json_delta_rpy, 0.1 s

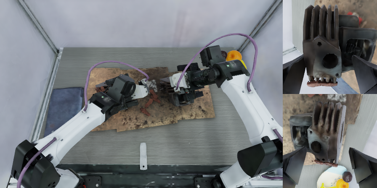R 406 -166 200, 25 50 -83, 89 22 40, 86. L 388 137 161, 68 -8 -73, -71 -32 -63, 87. Camera 38 21 842, 44 1 -90, 1 -100 -1

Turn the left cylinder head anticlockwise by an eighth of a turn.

{"right": {"position": {"x": 1.1, "y": 1.1, "z": -3.1}, "rotation": {"roll": 0.8, "pitch": -4.0, "yaw": 0.1}, "grip": 0.99}, "left": {"position": {"x": -9.3, "y": 1.5, "z": 6.3}, "rotation": {"roll": -0.6, "pitch": 0.0, "yaw": 1.3}, "grip": 0.97}}
